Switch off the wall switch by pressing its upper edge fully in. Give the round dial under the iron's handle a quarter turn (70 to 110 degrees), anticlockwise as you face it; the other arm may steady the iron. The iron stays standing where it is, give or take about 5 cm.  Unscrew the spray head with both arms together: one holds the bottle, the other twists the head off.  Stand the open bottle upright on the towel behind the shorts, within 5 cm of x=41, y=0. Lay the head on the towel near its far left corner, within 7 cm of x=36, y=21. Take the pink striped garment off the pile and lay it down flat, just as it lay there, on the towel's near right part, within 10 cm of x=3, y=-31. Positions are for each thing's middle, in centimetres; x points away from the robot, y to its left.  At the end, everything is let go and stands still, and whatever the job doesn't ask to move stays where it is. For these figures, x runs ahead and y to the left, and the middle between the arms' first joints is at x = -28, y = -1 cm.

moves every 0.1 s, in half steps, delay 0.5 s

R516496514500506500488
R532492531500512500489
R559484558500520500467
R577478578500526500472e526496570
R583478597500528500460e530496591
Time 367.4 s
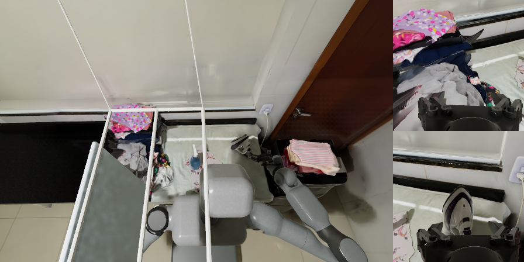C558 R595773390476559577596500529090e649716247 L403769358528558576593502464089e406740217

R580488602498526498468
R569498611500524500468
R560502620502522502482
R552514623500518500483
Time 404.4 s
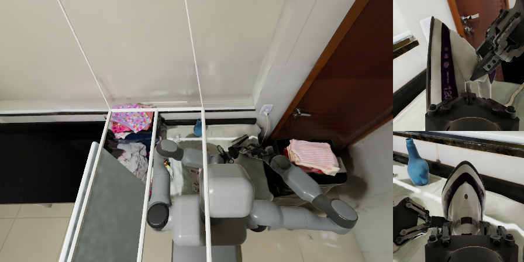C558 R590799409459562567585501552052e657718279 L586806411571537560553530420000e456732367

L498514502
L496518502
L494522503
R496500498 L496520502
R494500499 L500514504
R494500497 L503508506
R494500499 L505506506
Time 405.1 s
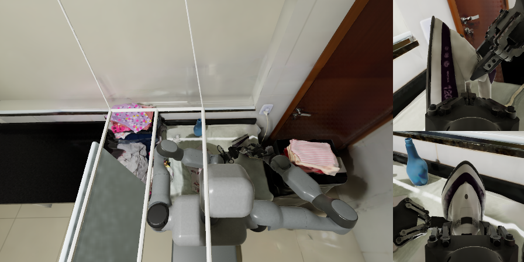C558 R591799410459562567586500552052e657718279 L586806411571536560553529420000e456733367

R494500499 L507504505
R494500499 L507502505
R494500499 L507502507
R496500498 L509500507
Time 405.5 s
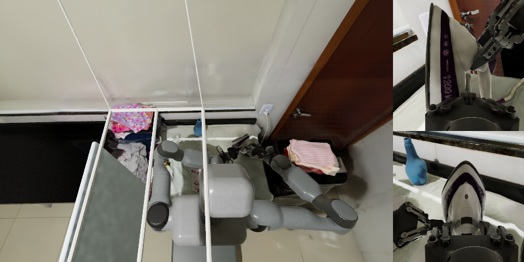C558 R591799410460562567586500551052e657718279 L585810412570538560553529420000e457734367

R496500498 L511500507
R494500499 L511498507
R494500499 L511496507
R494498499 L509494505
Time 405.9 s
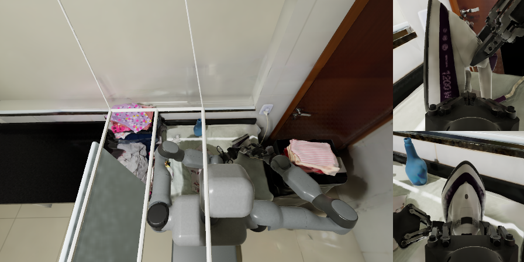C558 R591799410460562567586500551052e657718279 L586812413570538560552529420000e457735367

R494500497 L506494503
R492500497 L500502502
R492498497 L494508501
R492500497 L488512499
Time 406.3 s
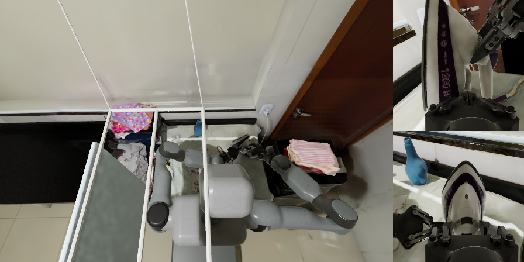C558 R591799410460562567586500551052e657718279 L586814414570538560552529420000e459736366

R492500497 L484516498
R492500497 L461508478506488497500
R494498497 L441500458511478495500
L454496445509478495500
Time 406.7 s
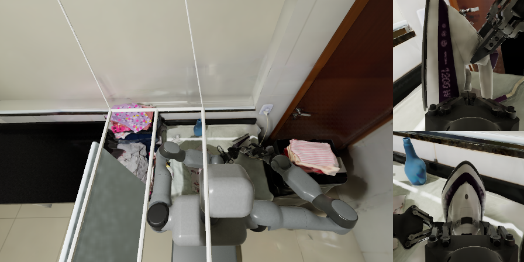C558 R592799410460562568586500551052e657718279 L587814414571537560552529420000e459737366

L476484448509478495500
L492488469506488495500
L504500483
hold
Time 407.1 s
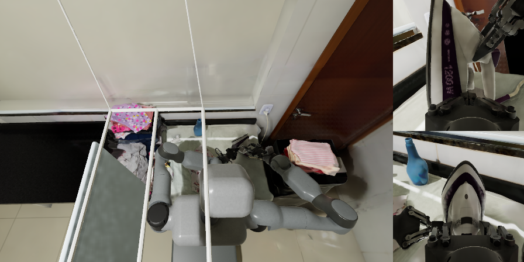C558 R590799410459562567585500552052e657718279 L581814412568532566558532425000e457739366

hold
hold
hold
R502500502500500498530 L485490488
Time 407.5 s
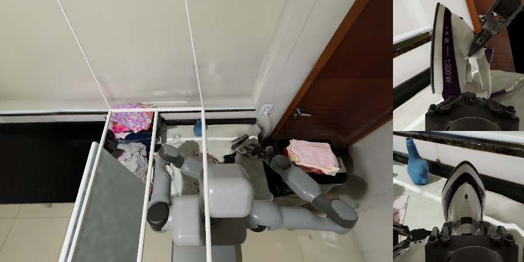C558 R590799409459562567585501552052e657718279 L577812405560527575568533434000e457744365

R502500502500500498530 L473482475
R509486491500500500526 L459468456
R519474476500502500509 L449460443
R534454462 L440460446e452456501
R543440451 L434462453496500500500e450454500
R549424456500502496500 L420464471494498501500
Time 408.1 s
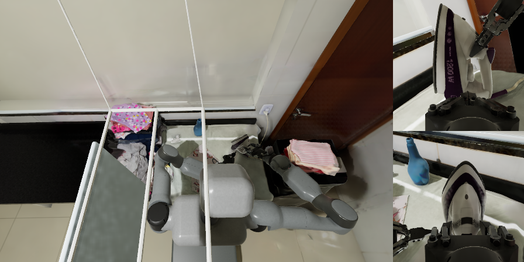C558 R590799409459562567585501552063e657718279 L574811404560526576568533435000e455743365

R550416464 L413466480492496499500
R550394478497502494500 L408468488490494499500
R553380486495502492500 L408468490490496499500
R558368497499502492500 L419470493492496499500
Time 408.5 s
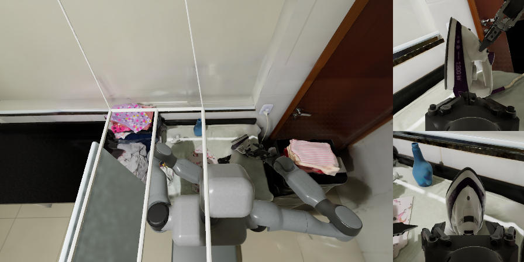C558 R592792403458562566585502553080e656715271 L563804395559527576568533435000e445737364

R564374499497502494500e490458487 L427476494492494499500
R576388497497502494500e483414492 L451482491494498499500
R591414490491502491500 L465486494496498500500
R609434486489502489500 L483492496
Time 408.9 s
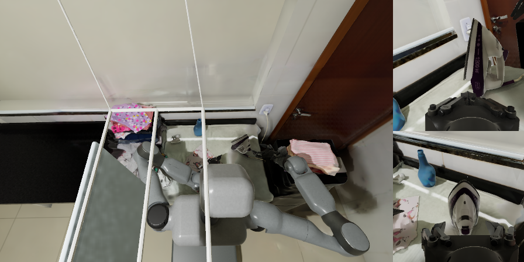C558 R599775395458566563584502553080e653711258 L544797392557531576571529436000e429728360

R621442488491504489500e479424506 L498496498
R631452487489504491500e475420513
R641462482487504491500
R643472480489504491500
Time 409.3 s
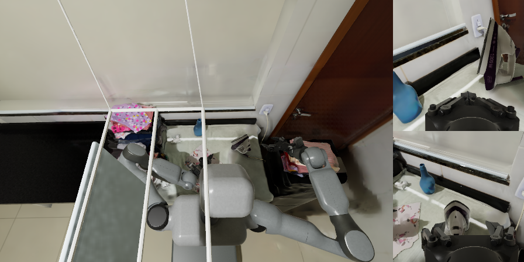C558 R610750393459568561584501555080e650703255 L531793392554534577573525437000e416721354

R636476477491504493500e478434533
R625496466493504495500e476440521
R625516450493506493500
R601526448496506496500
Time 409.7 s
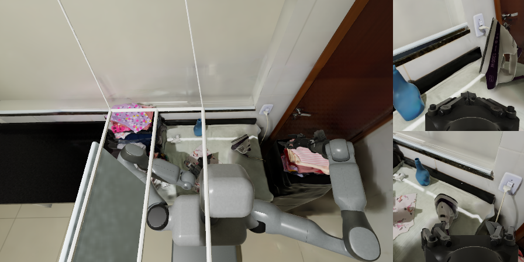C558 R631738389462574555583501557080e646688256 L530793391554535577574525437000e414720353

R582522457498506500500
R557516469e494490505
R542512479e493484507
R526510485
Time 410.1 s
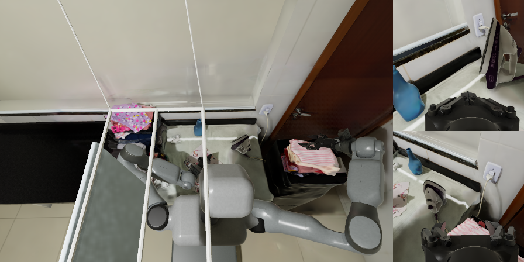C558 R655735383464578551582500557080e643679261 L530793391554535577573525437000e414720353

R515504494
R508502499
R508502499
R506502499
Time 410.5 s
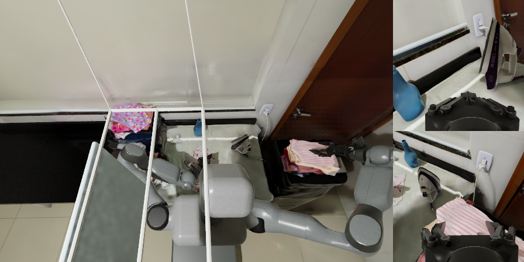C558 R668738376465578551583500556080e643678261 L530793391554535577573525437000e414720353

R506502497
R504502498
R504502500
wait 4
R509514507
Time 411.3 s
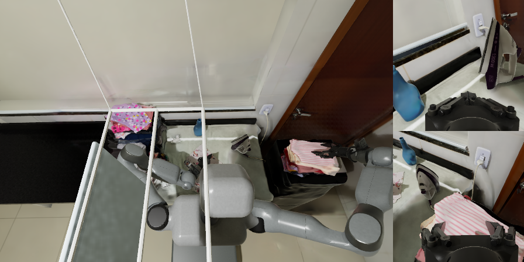C558 R671739374466579551583501555080e643678262 L530793391554535577573525437000e414720353

R517528512500498500500
R522542518
R525550521500496500500
R516550516e511508529
R507546509e504502520
R504540500
R498532500
R494518501
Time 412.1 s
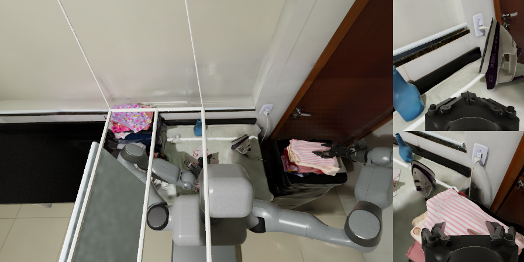C558 R675745377466579551583500556080e645680265 L530793391554535577573525437000e414720353

R494506501
R496500502
R496500500
R496500500
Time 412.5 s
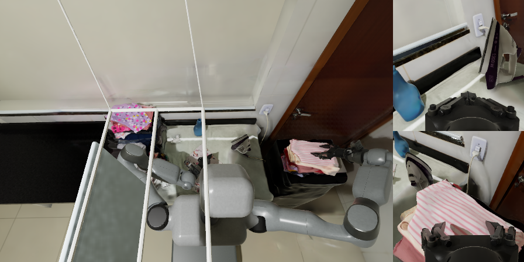C558 R677753378466579551583500556080e647681268 L530793391554535577573525437000e414720353

hold
hold
hold
hold
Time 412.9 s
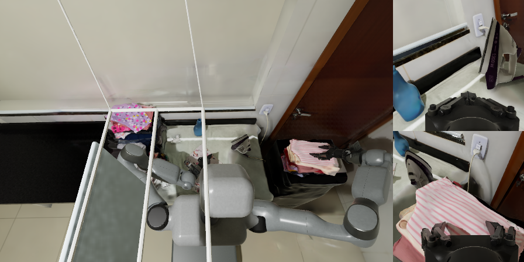C558 R677755378465579550582500557080e647682268 L530793391554535577573525437000e414720353

R500502500
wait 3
R500514500
R500518500
R498516500
R498508500
R500508500500500500460
R500508500498500500460
R502510498498500500460
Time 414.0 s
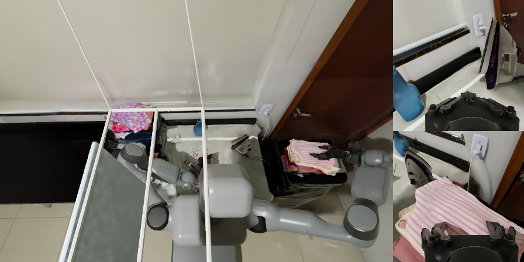C558 R677756378465579551582500557080e647682268 L530793391554535577573525437000e414720353

R502510498498500500460
R504510496498502500460
R504510498498502500473
R504510496498502498477
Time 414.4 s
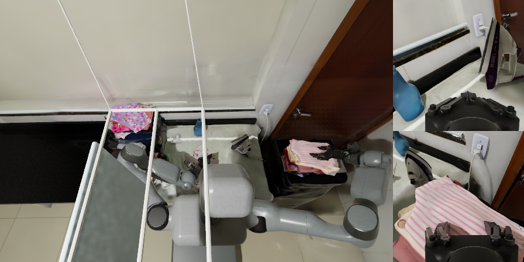C558 R676757379465579551582500557061e647683268 L530793391554535577573525437000e414720353

R504508496498500498478
R504508496498500500478
R504508496498500500479
R504508496
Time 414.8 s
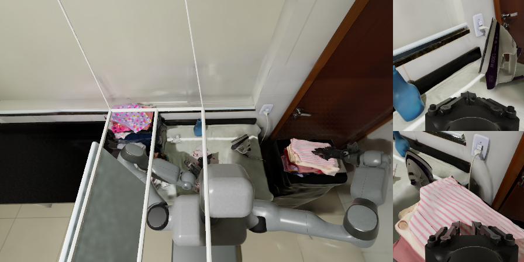C558 R676757379465578551582500557024e647683268 L530793391554535577573525437000e414720353

R504508496
R504508496
R504508496
R500500500500500500490
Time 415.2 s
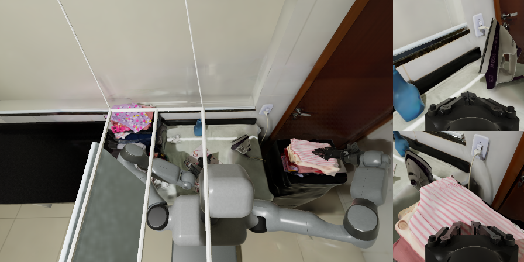C558 R676757379465578551582500557022e647683268 L530793391554535577573525437000e414720353

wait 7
R498480500
R496458502
R494422505
R495400507
R485402508
R475414507e470450499
R436440503e461446478
R405464497
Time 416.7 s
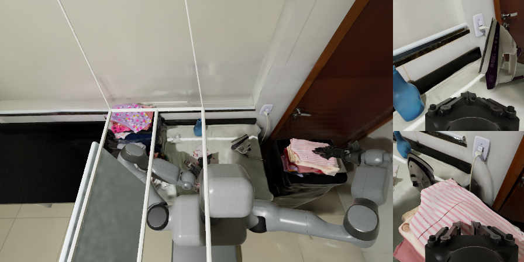C558 R675752379464579550582501557022e646681268 L530793391554535577573525437000e414720353

R374480492
R362486491
R356492492
R354492492
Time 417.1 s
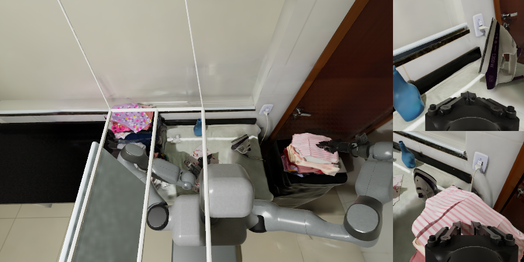C558 R670736380465578551583500556022e642675267 L530793391554535577573525437000e414720353

R360496490e445460462
R362500489e438454471
R384526485
R393546482
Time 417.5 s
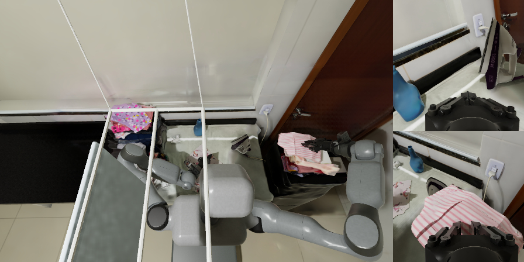C558 R646733380465579551583500556022e634667258 L530793391554535577573525437000e414720353

R411570478e475484489
R423588477e481486496
R444614470
R448626468
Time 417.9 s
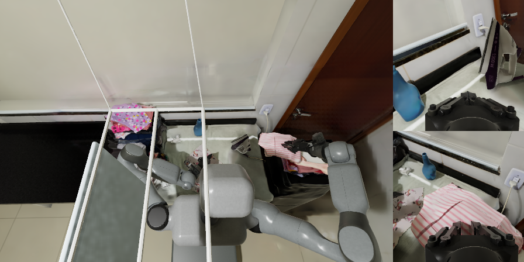C558 R619734379465578552583500556021e625662250 L530793391554535577573525437000e414720353

R450630467
R448632468
R452634469
R456636471496498504490
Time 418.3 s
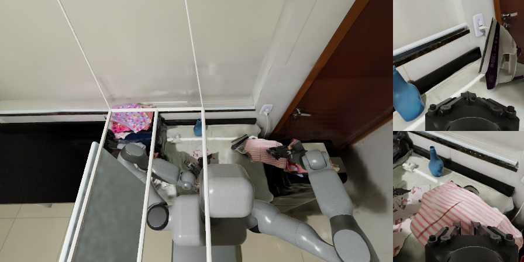C558 R604750375466578552583498556021e622660248 L530793391554535577573525437000e414720353

R463634472496500504490e574564566
R465634474495500507490e576578568
R466612480497498506490
R476596483
